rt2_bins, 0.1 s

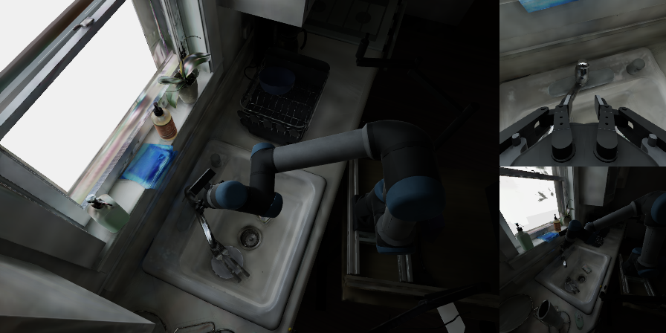R 647 58 216, 41 -29 -87, -57 -82 0, 35. Camera 450 453 1249, 5 -45 -89, -100 -6 -2

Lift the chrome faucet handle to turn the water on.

0 128 128 128 128 128 128 45
